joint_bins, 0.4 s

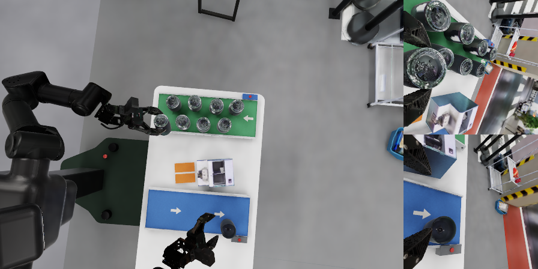R joints -53 -26 43 -85 -89 48 -40, 641 -42 189, 65 35 -68, 23 -94 -26, 94. L joints 51 33 42 -145 84 34 27, 355 376 189, 82 2 -57, 23 -92 31, 69. Camera 542 259 1283, -2 8 -100, 99 11 -1

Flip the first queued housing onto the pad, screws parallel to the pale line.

153 123 107 104 98 116 136 255 117 123 133 137 182 124 125 78
